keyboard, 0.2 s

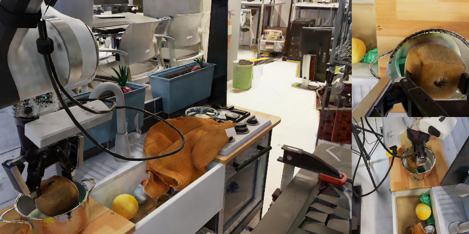R -223 357 507, 3 100 1, -59 2 -80, 60. Camera 430, 0 37 93, 100 0 0

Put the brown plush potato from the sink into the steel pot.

> f5 x40
